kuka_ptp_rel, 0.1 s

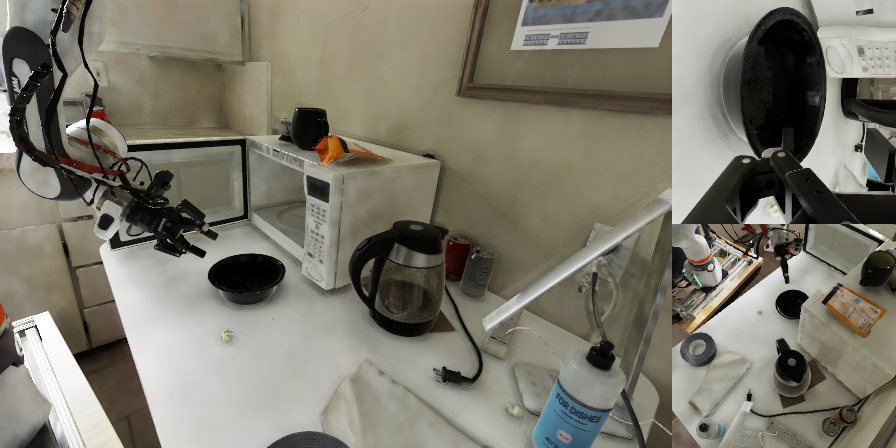R joints 14 17 35 -147 -83 111 -103, 388 170 130, 62 -57 -54, 31 -45 84, 56. Camera 69 -478 483, 70 60 -39, 67 -74 7

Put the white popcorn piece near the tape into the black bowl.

PTP_REL {A1 0.43, A2 0.14, A3 -0.25, A4 0.09, A5 0.06, A6 -0.10, A7 11.09}
GRIP(55.6)
